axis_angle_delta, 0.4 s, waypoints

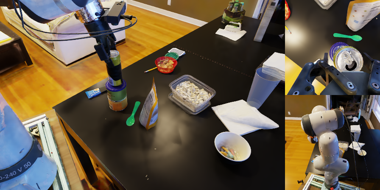R 382 213 237, 25 -18 -95, -61 -79 -1, 80. Camera 149 -391 623, 38 64 -67, 85 -52 -1

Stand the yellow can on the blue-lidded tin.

position: -2.4 1.6 7.2; rotation: -0.65 0.12 0.75 0.9; gripper: 8.7
